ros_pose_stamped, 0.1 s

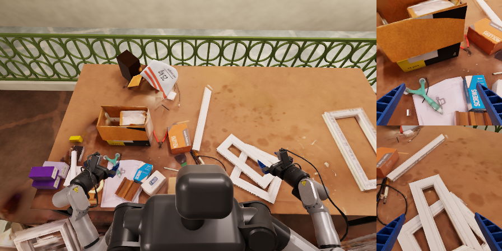R 344 -413 269, 76 32 -57, 39 -92 1, 102. L 342 416 267, 77 -30 -56, -37 -93 -1, 102. Camera -98 21 1346, 52 -2 -86, -2 -100 1
right_pose: {position: {x: 0.3439, y: -0.4133, z: 0.2688}, orientation: {x: -0.869, y: -0.178, z: -0.453, w: 0.090}}
right_gripper: {position: 0.1022}
left_pose: {position: {x: 0.3417, y: 0.4157, z: 0.2668}, orientation: {x: 0.865, y: -0.171, z: 0.464, w: 0.083}}
left_gripper: {position: 0.1022}

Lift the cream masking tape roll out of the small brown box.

left_pose: {position: {x: 0.3364, y: 0.4197, z: 0.2599}, orientation: {x: 0.867, y: -0.174, z: 0.458, w: 0.086}}
